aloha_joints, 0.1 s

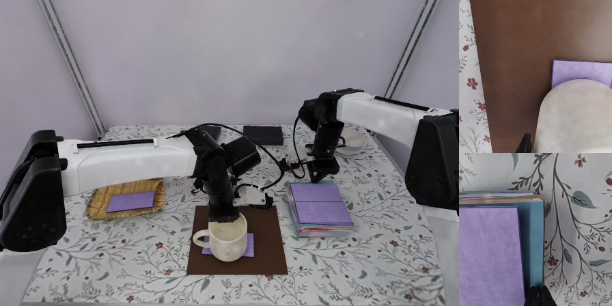R joints 20 130 115 -76 0 -71, 408 -243 75, -1 0 -100, 100 3 -1, 0. L joints -55 129 110 -59 0 34, 277 -1 68, 12 -17 -98, -99 -2 -12, 11. Camera -81 -20 578, 77 4 -64, 4 -100 -1
[-0.958, 2.246, 1.917, -1.030, 0.007, 0.587, 0.12, 0.352, 2.269, 2.000, -1.323, -0.007, -1.241, 0.00]

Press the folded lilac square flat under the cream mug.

[-0.956, 2.242, 1.914, -1.018, 0.003, 0.582, 0.00, 0.352, 2.269, 2.000, -1.323, -0.007, -1.241, 0.00]
